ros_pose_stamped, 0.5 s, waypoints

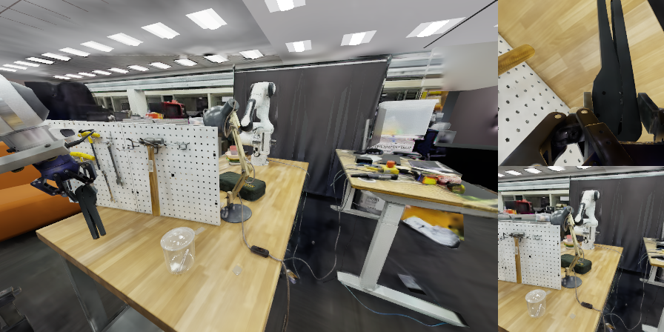R 391 267 193, 28 -13 -95, -83 46 -31, 47. Camera 244 -421 451, 83 46 -30, 49 -87 2
pose: {position: {x: 0.3912, y: 0.2675, z: 0.1930}, orientation: {x: -0.504, y: 0.849, z: -0.131, w: 0.090}}
gripper: {position: 0.0468}

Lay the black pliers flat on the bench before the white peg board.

pose: {position: {x: 0.3898, y: 0.2748, z: 0.1126}, orientation: {x: -0.666, y: 0.707, z: -0.224, w: -0.080}}
gripper: {position: 0.0067}
